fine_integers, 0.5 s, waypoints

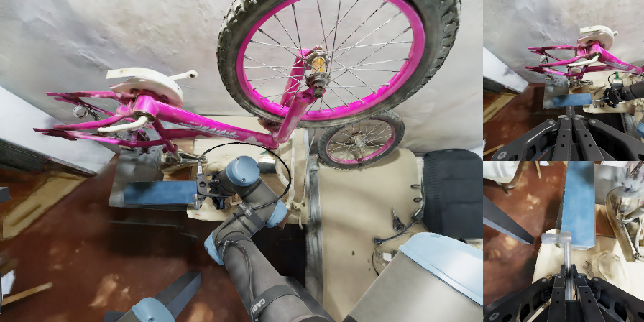R 454 98 115, -7 40 -91, 99 17 0, 13. L 376 364 581, 48 0 -87, 1 -100 0, 0. Camera 348 -30 923, 28 3 -96, 4 -100 -2
45420,9830,11522,-18016,-21345,-3791,1294,37637,36410,58148,30391,152,7863,0

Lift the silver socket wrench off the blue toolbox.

43956,4586,11883,-18011,-21352,-3825,0,37979,36757,57768,30371,113,7855,44
